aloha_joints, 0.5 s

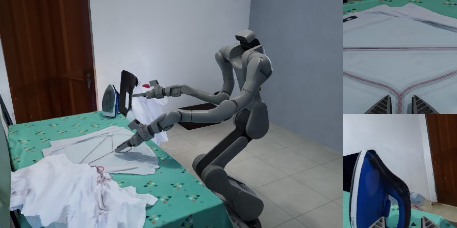R joints -82 4 26 -121 16 -27 -17, 414 -572 161, 79 -58 -21, -62 -77 -18, 43. L joints 33 15 36 -65 -26 34 -9, 633 16 31, 70 -43 -57, -52 -85 0, 25. Base. Camera 840 1623 825, -29 -89 -34, -95 31 0
[0.582, 0.264, 0.630, -1.131, -0.450, 0.596, -0.162, 0.21, -1.436, 0.073, 0.461, -2.105, 0.277, -0.471, -0.296, 0.36, 0.000, 0.000, 0.000]

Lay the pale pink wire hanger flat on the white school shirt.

[0.680, 0.408, 0.502, -1.602, -0.561, 0.957, -0.080, 0.22, -1.436, 0.073, 0.461, -2.105, 0.277, -0.471, -0.296, 0.37, 0.000, 0.000, 0.000]
